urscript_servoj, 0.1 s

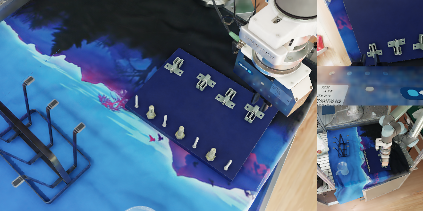R joints 32 -102 121 -112 -84 42, 257 329 92, 0 10 -100, -15 -98 -10, 19. Camera 704 390 725, -39 -30 -87, -68 73 5
servoj([0.5644, -1.7860, 2.1165, -1.9514, -1.4707, 0.7342])
rq_move(210)

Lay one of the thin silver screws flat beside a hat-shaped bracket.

servoj([0.3977, -1.7873, 2.1626, -2.0585, -1.3000, 0.9974])
rq_move(208)
